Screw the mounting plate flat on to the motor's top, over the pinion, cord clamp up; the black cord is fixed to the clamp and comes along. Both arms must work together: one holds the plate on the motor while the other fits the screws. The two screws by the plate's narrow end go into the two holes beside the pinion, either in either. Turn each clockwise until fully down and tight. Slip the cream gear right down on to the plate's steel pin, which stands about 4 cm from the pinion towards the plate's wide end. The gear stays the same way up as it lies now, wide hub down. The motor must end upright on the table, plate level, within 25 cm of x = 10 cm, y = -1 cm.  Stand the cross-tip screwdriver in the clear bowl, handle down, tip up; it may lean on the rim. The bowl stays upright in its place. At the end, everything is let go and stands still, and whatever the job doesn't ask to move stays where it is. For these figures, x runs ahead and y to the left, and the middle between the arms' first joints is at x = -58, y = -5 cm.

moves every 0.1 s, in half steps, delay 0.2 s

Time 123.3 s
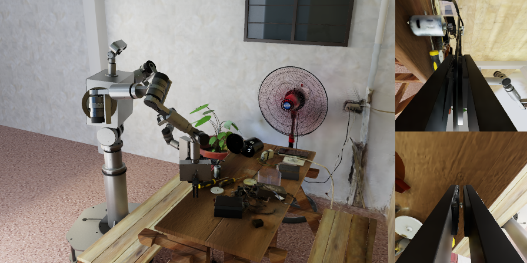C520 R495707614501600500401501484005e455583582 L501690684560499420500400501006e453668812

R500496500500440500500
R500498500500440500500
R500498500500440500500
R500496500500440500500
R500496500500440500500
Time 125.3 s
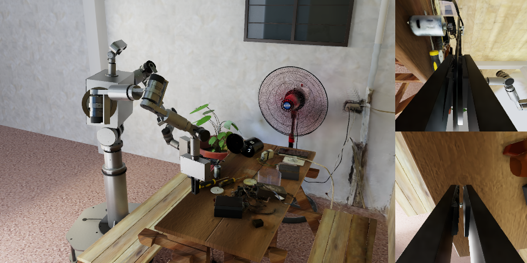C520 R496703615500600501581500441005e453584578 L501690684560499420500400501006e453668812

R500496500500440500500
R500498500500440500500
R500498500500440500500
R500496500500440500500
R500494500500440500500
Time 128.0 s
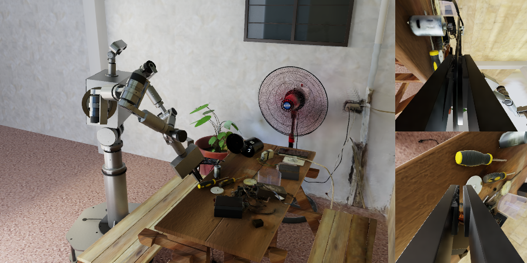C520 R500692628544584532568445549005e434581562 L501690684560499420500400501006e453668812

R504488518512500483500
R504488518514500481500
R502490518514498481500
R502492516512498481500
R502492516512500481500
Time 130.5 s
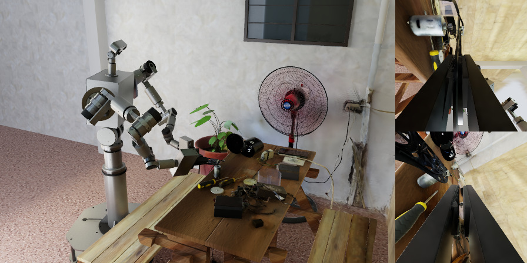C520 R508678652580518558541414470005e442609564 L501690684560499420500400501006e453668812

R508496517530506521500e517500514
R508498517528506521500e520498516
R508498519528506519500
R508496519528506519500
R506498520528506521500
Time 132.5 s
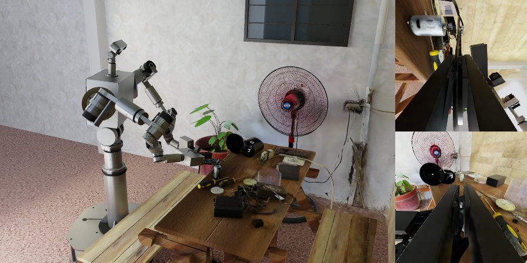C520 R514681674580517557558499419005e453619579 L501690684560499420500400501006e453668812

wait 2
R500502502
R500504502
R500504500
R500506500
R500506502
R500504502
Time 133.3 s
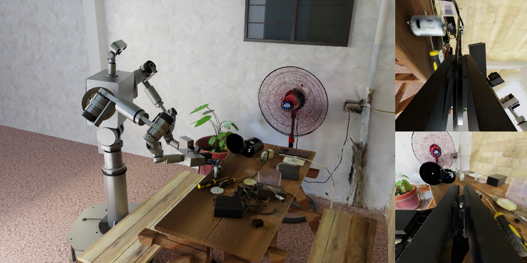C520 R514683675580517557558499419005e453620580 L501690684560499420500400501006e453668812

R500504502e509496511
R500504502e509496511
R498506504
R500506502
R500504500
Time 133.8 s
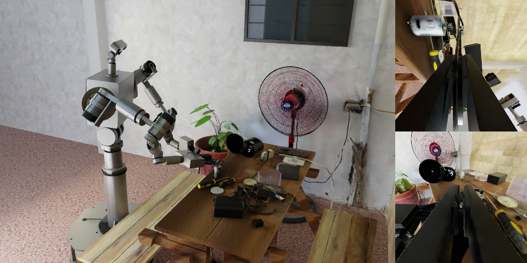C520 R513684675580518557558499419005e454621581 L501690684560499420500400501006e453668812

R500504500
hold
Re507496507
Re507496507
hold
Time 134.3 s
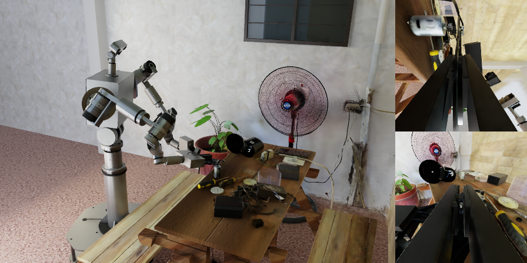C520 R514685675580517557558499419005e454621582 L501690684560499420500400501006e453668812

hold
hold
hold
R500500502
R498498504
R498498504
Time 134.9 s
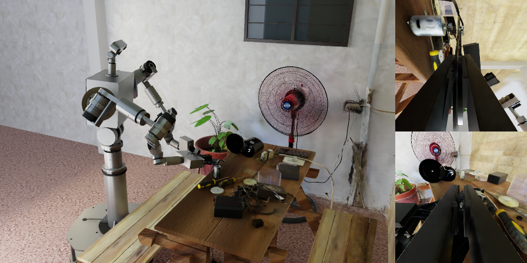C520 R513685675580518557558499419005e455621582 L501690684560499420500400501006e453668812

R500498504
hold
hold
hold
hold
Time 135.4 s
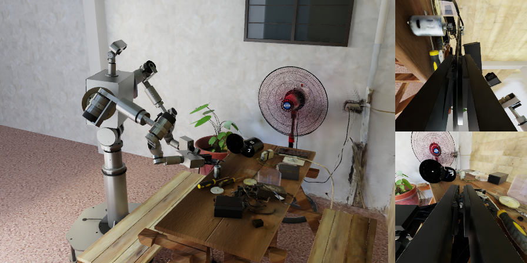C520 R513685676580518557558499419005e455621583 L501690684560499420500400501006e453668812

hold
R500502500
R500504500
R500504498
R500504498
R500504498
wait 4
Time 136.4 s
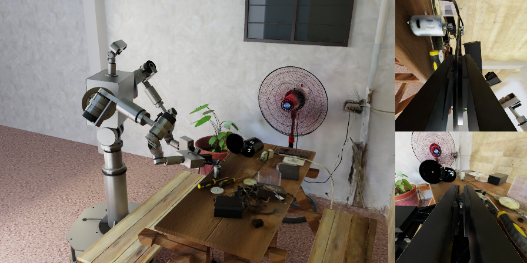C520 R514685676580517557558499419005e455621583 L501690684560499420500400501006e453668812

R500502500
R500504500
R500504498
R500504498
R500506498
R500506498
R498502500
hold
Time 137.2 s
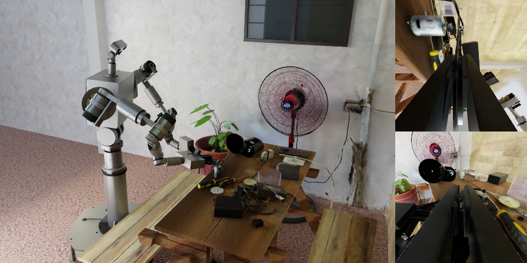C520 R514686675580517557558499419005e455622583 L501690684560499420500400501006e453668812

hold
hold
R500502500
R500504500
R500504500
R500504500
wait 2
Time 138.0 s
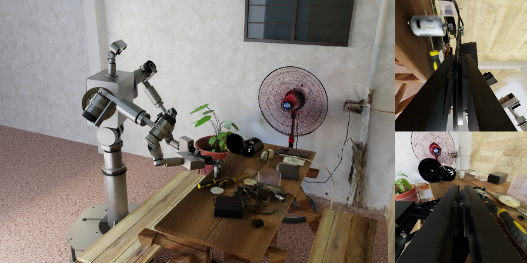C520 R514687675580517557558499419005e455622583 L501690685560499420500400501006e453668812

hold
hold
R500500500500500500514
R500500500500500500507
hold
hold
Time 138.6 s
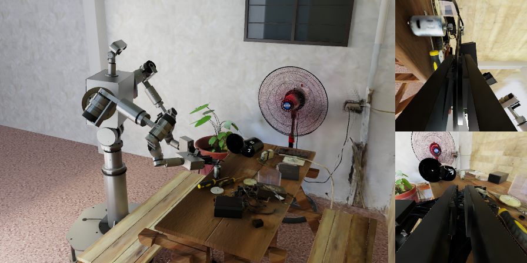C520 R514687676580517557558499419008e455622583 L501690685560499420500400501006e453668812

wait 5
R500488500500500500511
R500476500500500500511
R502472500500500500511
R502472500502500500511
R502478500502500500511
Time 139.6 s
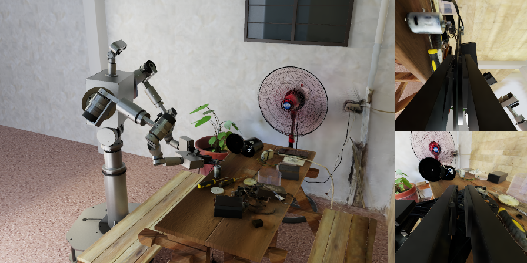C520 R513686675580518557558498419008e455620583 L500689684559498420500400502006e453668812

R510482503497502508540e515458509
R519480506492506519540e524434516 L500504502
R517480506495504513540 L500504502e512492499
R519484508493504513540 L511508505e516488500
R522500504488506521526 L521506506
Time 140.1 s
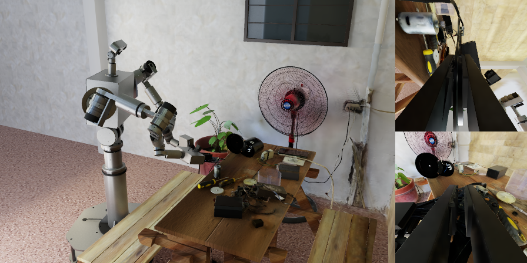C520 R515681675580527554556500417023e458611584 L500689684560498420500400503006e453667812

R521496506490504517515 L519504508
R523494506489504515500e517444530 L517502506
R521498506490506517500e515442535 L517502506
R521494506491506515500 L517500506
R517494504493504513500 L515500505
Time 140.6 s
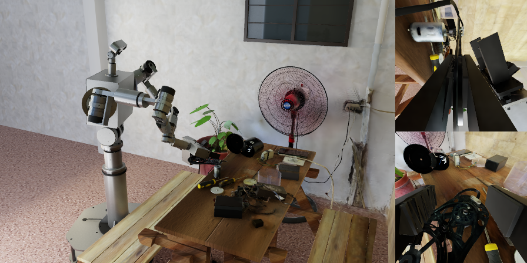C520 R520681676576546547552501414064e462597589 L504691686559499420500400502006e456666812

R514496503493502511500 L508500501
R514496503493502511500 L502502502
R512496503493504509500
R513496505495504509500
R508500503497502508500
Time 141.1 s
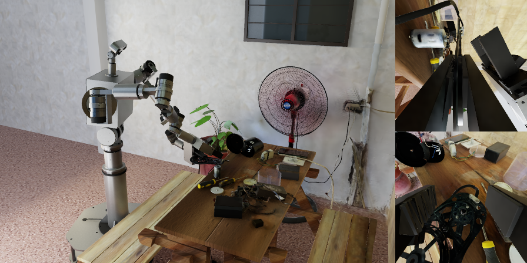C520 R524680677571559540548501412064e464586597 L507691686559499420500400501006e457665813

R510498501495502507500 Le508492497
R506500501497502506500e502478522 Le510492497
R506498503496502504500
R506500501496502504500
R506498501496500504500
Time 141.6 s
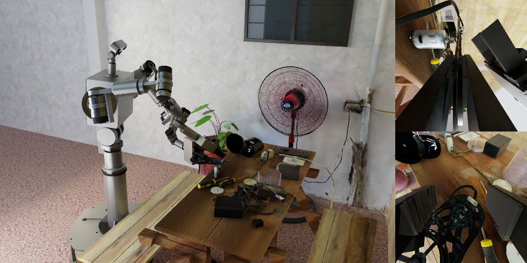C520 R526681678567565536546501411064e464580602 L507691686559499420500400501006e458664812

R506498501496500504500
R506498501498502504500
R504500502498502504500
R504500502496500504500
R504500502
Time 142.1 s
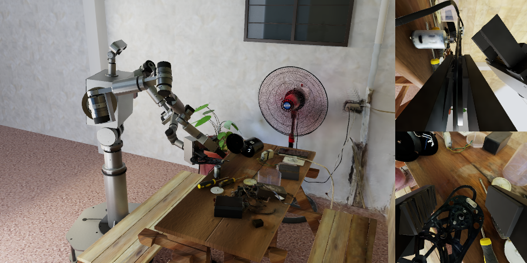C520 R528681678565569533545501411064e464576607 L507691687560499420500400501006e458664812

R504500500498502504500
R504500500496502504500
R506498501496502504500
R504500502
R506498501498502502500
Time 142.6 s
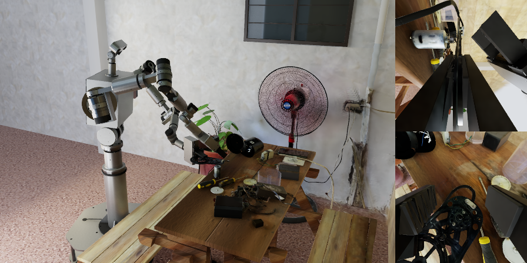C520 R529681678562572531544500410064e464573610 L507691687560499420500400501006e458664812

R504500502496502504500
hold
hold
hold
hold
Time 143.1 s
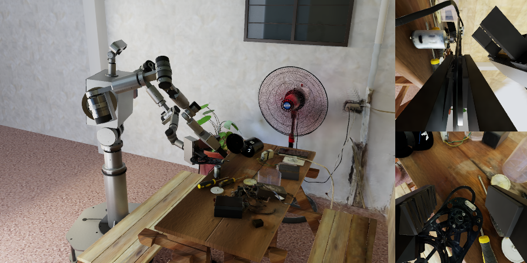C520 R530681679560574529543500410064e464571614 L507691687560499420500400501006e458664812

L502500500
L502502498
L504502498
L504502500
L504502500
L504504500
L504502500
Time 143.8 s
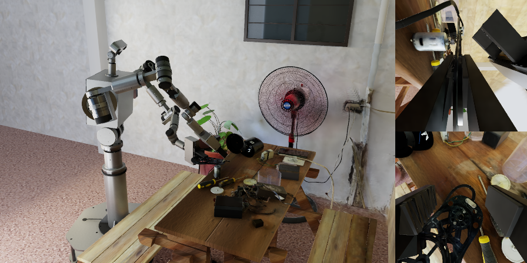C520 R530681679560574529543500410064e464571614 L508691687560499420500400501006e458664812

hold
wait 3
L498502500
L498504498
L498504496
hold
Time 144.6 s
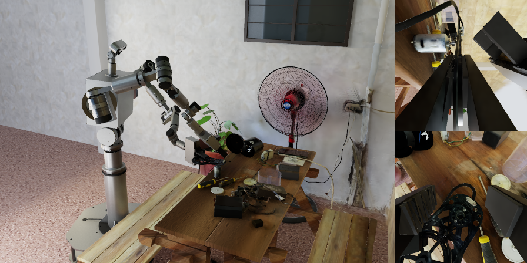C520 R530681679560574529543500410064e464571614 L509692687560499420500400501006e458664812

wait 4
L496500500
L496502500
L498504500
L498502498
hold
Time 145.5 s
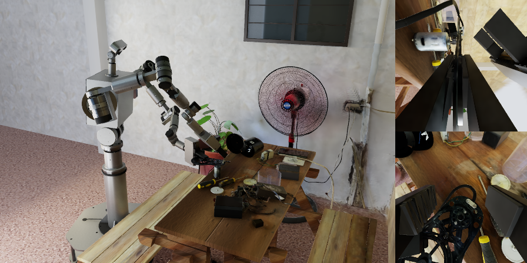C520 R530681679560574529543500410064e464571614 L508692686560499420500400501006e458664811

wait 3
L500500502
L500504502
L502506500
L500504500
hold
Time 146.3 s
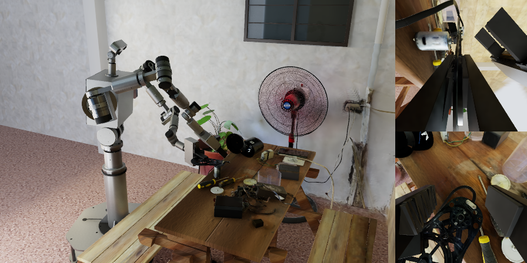C520 R530681679560574529543500410064e464571614 L508693686560499420500400501006e457664811

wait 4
L500502500
L500504500
L500506500
L500506500
L500506500
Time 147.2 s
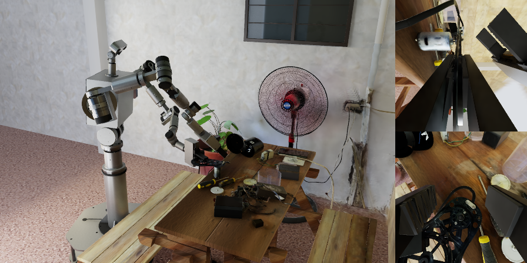C520 R530681679560574529543500410064e464571614 L508694686560499420500400501006e457665811

L500504500
L500504500
L500504500
L500506500
L500504500
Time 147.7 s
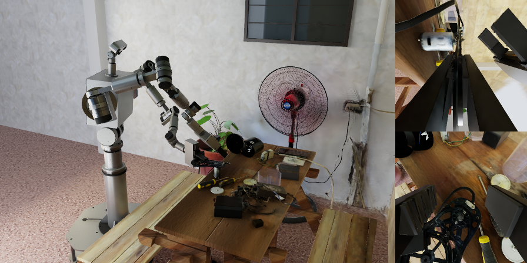C520 R530681679560574529543500410064e464571614 L508695686560499420500400501006e457665810

hold
Le508494495
Le508494495
hold
hold
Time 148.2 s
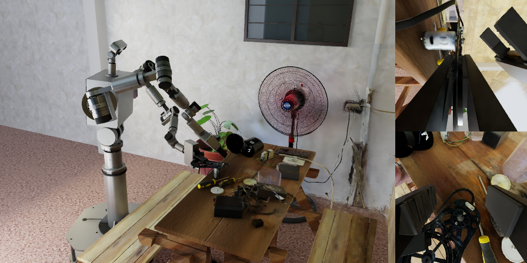C520 R530681679560574529543500410064e464571614 L507696686559499420500400501006e457664809

hold
hold
hold
hold
L500502500
L502504500
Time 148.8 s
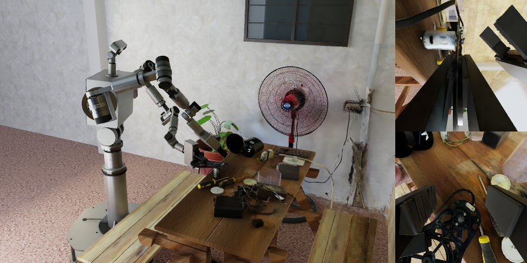C520 R530681679560574529543500410064e464571614 L507696686560499420500400502006e457664809

L502504500
L502504500
hold
hold
hold
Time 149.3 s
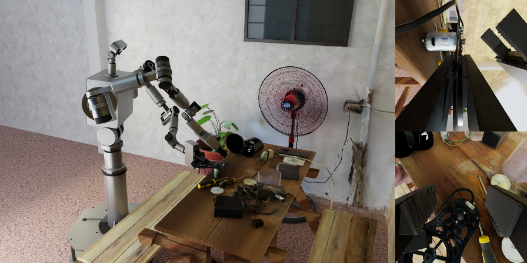C520 R530681679560574529543500410064e464571614 L508697686560499420500400501006e457664809

hold
L500502500
L498504498
L498504498
L500504500
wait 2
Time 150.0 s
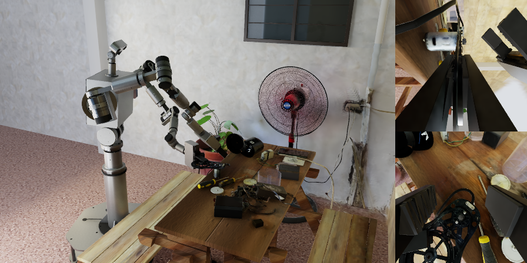C520 R530681679560574529543500410064e464571613 L508697686560499420500400501006e457664809

hold
hold
L498502500
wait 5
R493500493502490498495
R488500485504480498495
R485498473502472498500
R483498470502468498500
R483498470504468498500
